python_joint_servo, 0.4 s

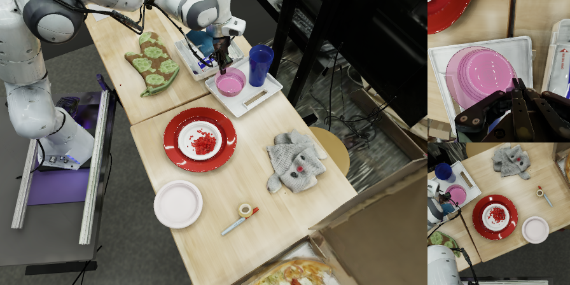R joints 18 19 6 -109 -18 126 9, 585 206 66, 7 -21 -98, -42 88 -22, 3. Camera 504 -529 915, 3 45 -89, 100 -7 -1
arm.servo_j([0.314, 0.338, 0.101, -1.897, -0.322, 2.193, 0.158])
arm.gripper.move(0.003)

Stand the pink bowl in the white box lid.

arm.servo_j([0.318, 0.380, 0.086, -1.900, -0.358, 2.260, 0.194])
arm.gripper.move(0.000)
